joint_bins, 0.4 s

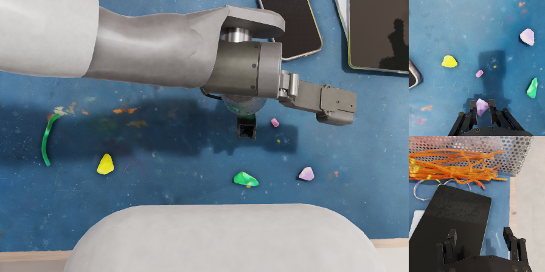R joints -5 16 23 -115 -9 54 48, 474 -324 112, 79 23 -57, 27 -96 -1, 72. L joints -102 10 118 -107 -90 57 -5, 282 -20 42, -1 -8 -100, -100 9 0, 19. Camera 125 10 858, 15 5 -99, 2 -100 -4

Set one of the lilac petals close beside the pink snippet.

128 128 128 128 128 128 128 255 128 125 128 129 129 126 125 45
